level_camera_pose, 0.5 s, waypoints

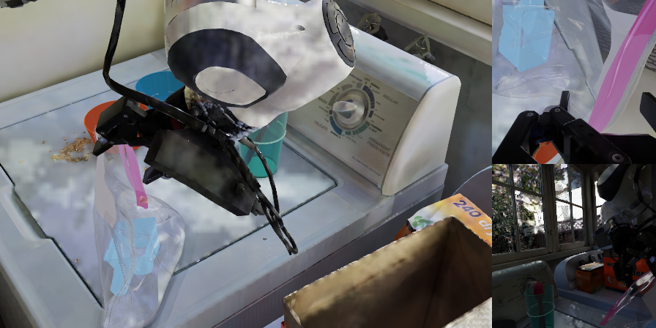R -156 471 602, -71 65 26, -70 -70 -14, 71. Camera 658, 0 62 79, 100 0 0
R461618401429565526430430486071

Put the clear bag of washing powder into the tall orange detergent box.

R459618400431567527428432487000
